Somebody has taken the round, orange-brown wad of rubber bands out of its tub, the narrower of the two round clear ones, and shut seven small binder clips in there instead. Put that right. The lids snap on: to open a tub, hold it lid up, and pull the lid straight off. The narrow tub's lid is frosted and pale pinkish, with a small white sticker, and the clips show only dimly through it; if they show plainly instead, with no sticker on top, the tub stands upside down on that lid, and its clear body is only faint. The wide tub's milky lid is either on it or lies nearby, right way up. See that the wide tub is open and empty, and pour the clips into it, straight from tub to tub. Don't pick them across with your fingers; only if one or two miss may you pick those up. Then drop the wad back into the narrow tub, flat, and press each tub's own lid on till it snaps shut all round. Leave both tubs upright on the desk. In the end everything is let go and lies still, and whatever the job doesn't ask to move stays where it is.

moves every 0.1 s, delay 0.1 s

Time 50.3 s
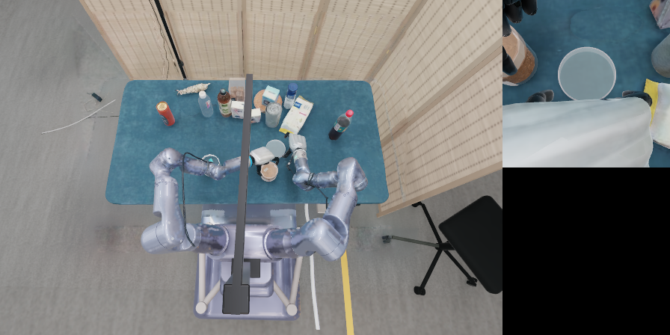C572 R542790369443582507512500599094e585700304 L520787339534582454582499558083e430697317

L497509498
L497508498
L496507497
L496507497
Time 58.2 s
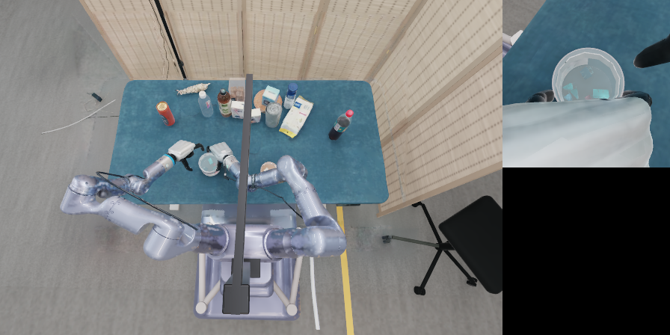C572 R455787349449582474453499588092e536703310 L437768343551582475544500590095e384669284

R502509497
R502506497e495498500
R502505496e496497500
R503505497
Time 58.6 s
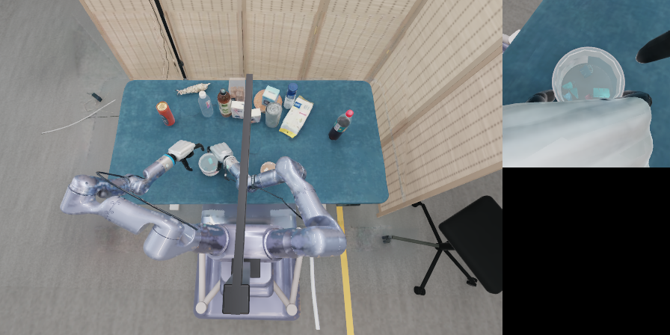C572 R455788349448582474453498588091e535703310 L437768343551582475544500590095e384669284

R502505496
R502505496
R502505496
R502505496
R502505496
R502507496
R502509496
R503508496
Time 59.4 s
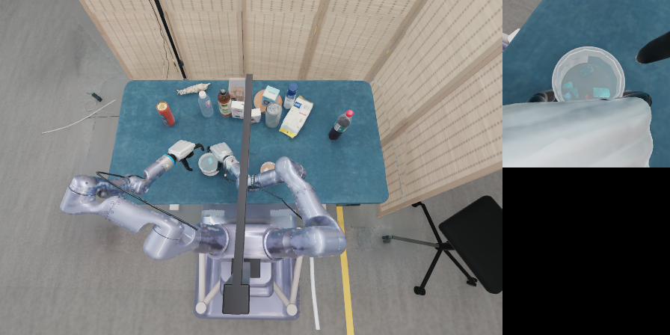C572 R455788350448582474453498588090e535703310 L437768343551582475544500590095e384669284

R503507495
R502506495
R502506495
R502506495
R502506495
R502506495
R502506495
R502503496
R501500497
R501500497498500499517
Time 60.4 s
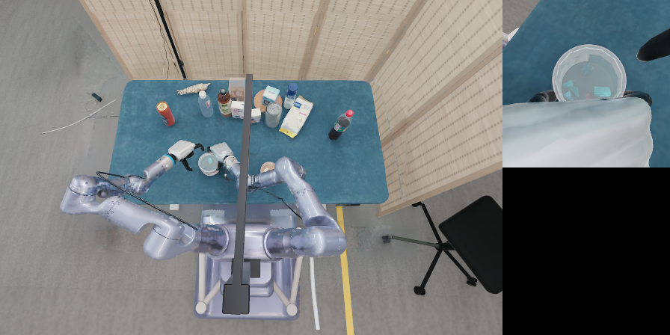C572 R455788349449582474453499588089e535703310 L437768343551582475544500590095e384669284

R500501497499500500517
R500501498499500500509
hold
R505490501
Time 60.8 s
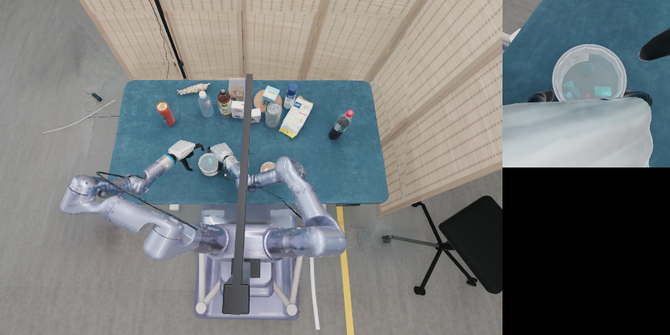C572 R455789349449582473453500588094e536701311 L437768343551582475544500590095e384669284

R510479505
R517471511e515471512
R522470513e519468512
R528467516
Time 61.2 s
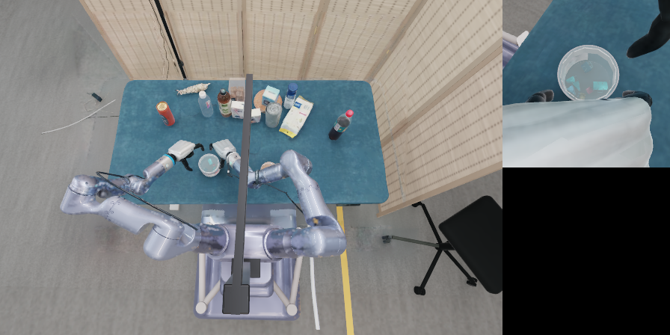C572 R461778352449582473453500588094e541693314 L437768343551582475544500590095e384669284

R532464517
R521479511
R507495503
R500502496
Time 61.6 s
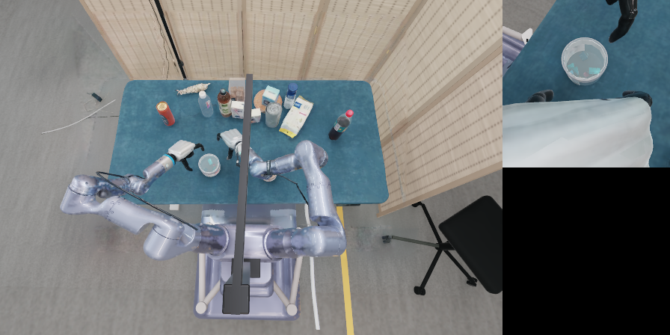C572 R468769356449582473453500588094e549683317 L437768343551582475544500590095e384669284

R501501499
R501501499
hold
hold
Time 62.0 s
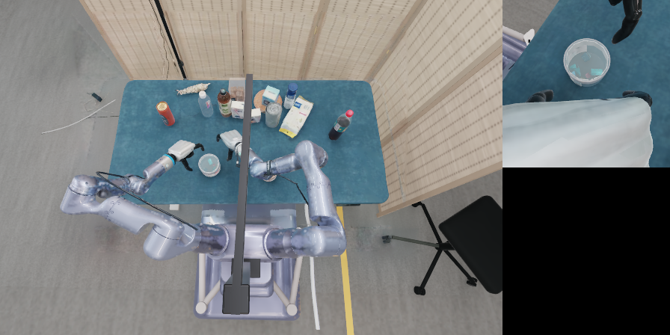C572 R468769356449582473453500588094e549683317 L437768343551582475544500590095e384669284

hold
hold
hold
hold
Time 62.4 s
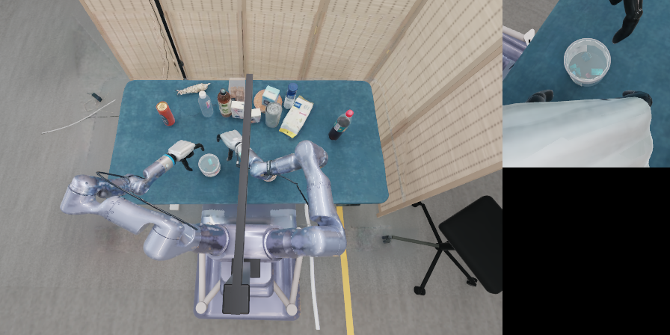C572 R469769356449582473453500588094e549683317 L437768343551582475544500590095e384669284

hold
hold
hold
hold
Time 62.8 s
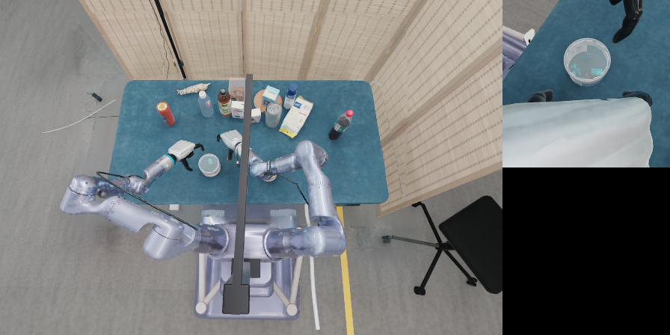C572 R469769356449582473453500588094e549683317 L437768343551582475544500590095e384669284

done
